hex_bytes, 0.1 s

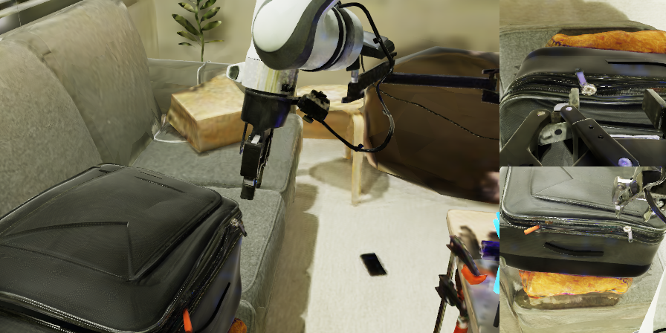R 2 460 834, -17 97 -18, -18 -21 -96, 65. Camera 871, 0 45 89, 100 0 0

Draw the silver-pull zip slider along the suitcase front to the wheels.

8037D685580480B802811
